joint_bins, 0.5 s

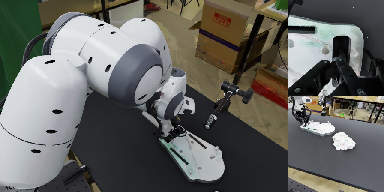R joints 9 35 9 -120 -10 155 19, 542 184 19, 0 -1 -100, -11 99 -1, 34. Camera 114 -258 817, 41 60 -68, 83 -56 0

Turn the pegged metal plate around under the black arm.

128 128 128 128 128 129 128 0
